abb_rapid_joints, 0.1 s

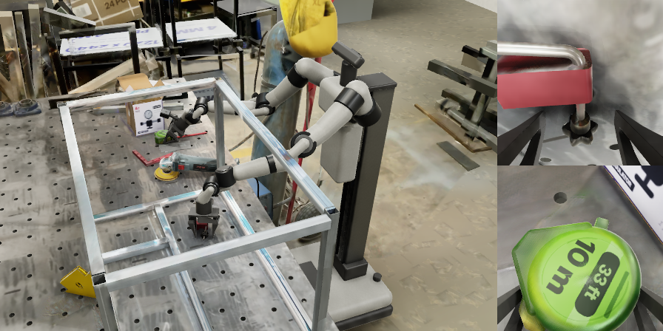R joints -27 20 19 -62 17 46 -1, 604 -498 20, 65 -29 -70, -40 -92 1, 83. L joints -52 5 -26 -37 -68 -11 -76, 625 198 15, 10 22 -97, -92 40 0, 59. Camera 933 1493 1217, -28 -77 -56, -94 34 0
T_ROB_R: MoveAbsJ [-27.3,20.5,18.6,-62.2,16.6,46.1,-1.1], vmax, fine, tool0;
T_ROB_R: g_MoveTo 83.5;
T_ROB_L: MoveAbsJ [-52.3,4.8,-26.4,-36.9,-67.9,-10.6,-75.6], vmax, fine, tool0;
T_ROB_L: g_MoveTo 58.9;

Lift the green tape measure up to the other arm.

T_ROB_R: g_MoveTo 43.4;
T_ROB_L: MoveAbsJ [-52.6,5.2,-27.0,-36.8,-67.2,-10.2,-75.5], vmax, fine, tool0;
T_ROB_L: g_MoveTo 59.9;
